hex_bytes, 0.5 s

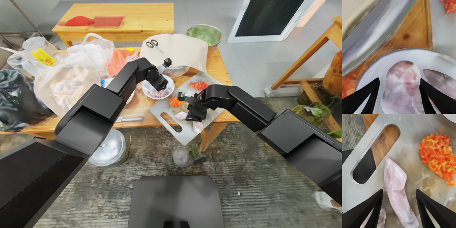R 79 517 299, -42 90 9, 21 0 98, 56. L -58 506 477, 26 89 36, 63 12 -76, 66. Base. Camera 546, 0 87 50, 100 0 0

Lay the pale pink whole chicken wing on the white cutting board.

7F47D983A8177F08076BE7FA8018008068067F9547800800800
